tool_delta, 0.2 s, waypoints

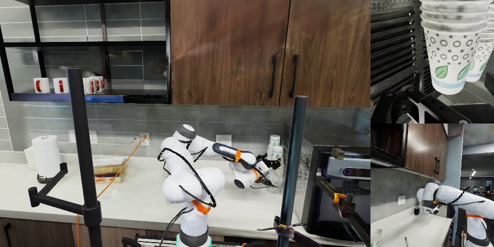R 567 567 1311, 77 -24 59, -61 1 79, 88. Camera 827, 0 26 97, 100 0 0

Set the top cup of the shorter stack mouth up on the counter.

R498500499500500500500
